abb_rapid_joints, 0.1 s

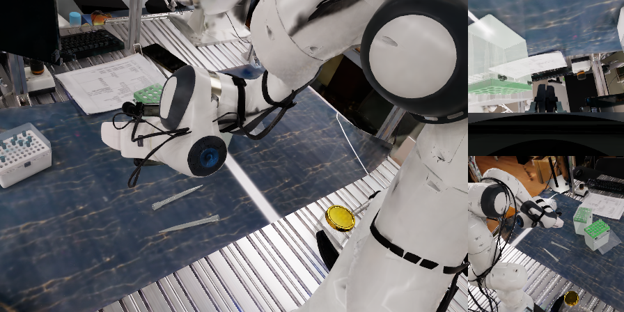R joints 31 6 -15 -141 -144 153 34, 550 128 164, 84 -7 -53, 17 98 13, 0. Camera -51 442 774, 49 -53 -69, -55 -80 23
MoveAbsJ [30.9,6.2,-15.2,-140.8,-144.4,152.7,34.2], vmax, fine, tool0;
g_MoveTo 0.0;

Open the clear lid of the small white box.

MoveAbsJ [33.2,8.6,-12.4,-140.7,-147.5,147.3,34.7], vmax, fine, tool0;
